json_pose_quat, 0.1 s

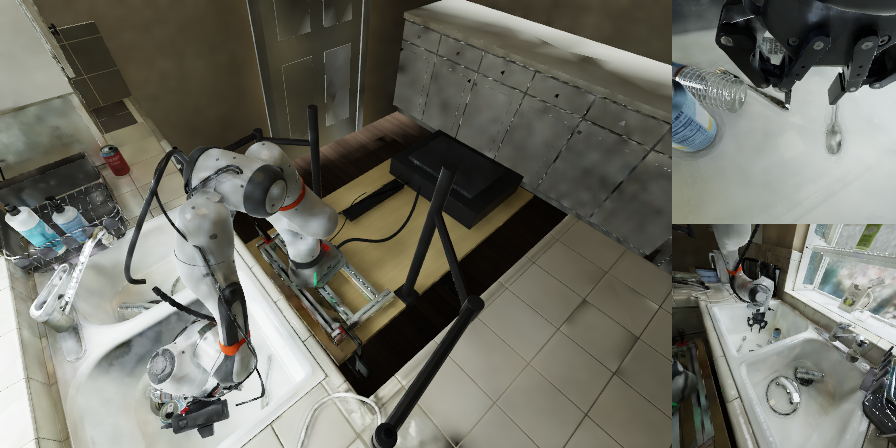R 410 189 -135, -17 2 -98, -88 44 17, 49. Camera 321 574 918, -41 -50 -77, -77 63 0
{"arm": {"position": [0.410, 0.189, -0.135], "rotation": [0.069, 0.524, -0.847, -0.055], "gripper": 0.049}}

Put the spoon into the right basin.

{"arm": {"position": [0.340, 0.197, -0.159], "rotation": [0.062, 0.453, -0.886, -0.075], "gripper": 0.027}}
